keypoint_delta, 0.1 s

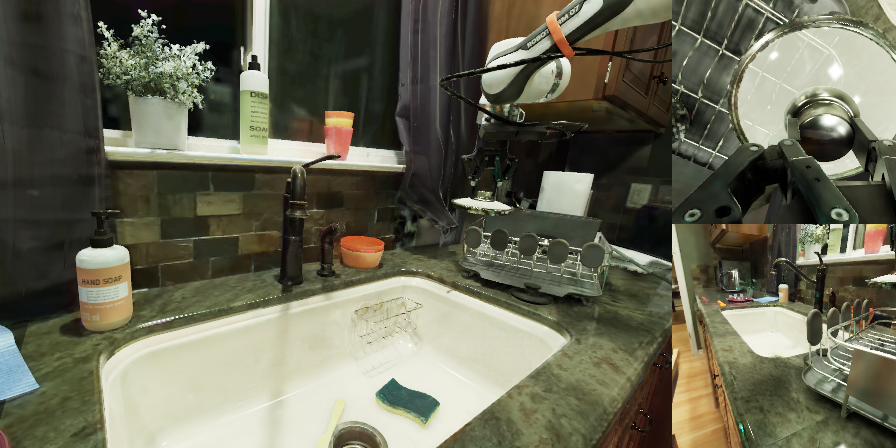R 393 56 858, 8 98 20, -99 6 9, 43. Camera 280, 1 19 98, 100 -7 0

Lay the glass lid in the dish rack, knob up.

R557515493484488537563487530
